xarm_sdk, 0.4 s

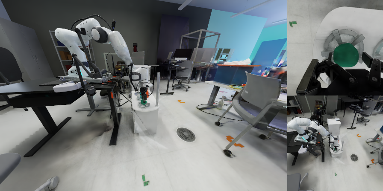R 618 -166 55, -1 1 -100, -15 99 1, 80. Camera 539 -938 453, 10 91 -39, 99 -10 0
arm.set_servo_cartesian([618.1, -166.2, 55.2, 179.3, -0.4, -171.3])
arm.set_gripper_position(768)

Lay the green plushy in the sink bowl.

arm.set_servo_cartesian([620.9, -167.7, 47.8, 179.9, 0.0, -170.4])
arm.set_gripper_position(764)
